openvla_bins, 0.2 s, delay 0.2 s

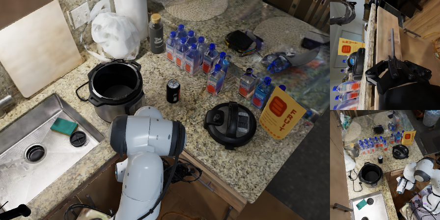R 118 281 1437, 93 6 37, -28 77 57, 13. Camera 1422, -1 -56 -83

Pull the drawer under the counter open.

117 138 122 121 123 132 1
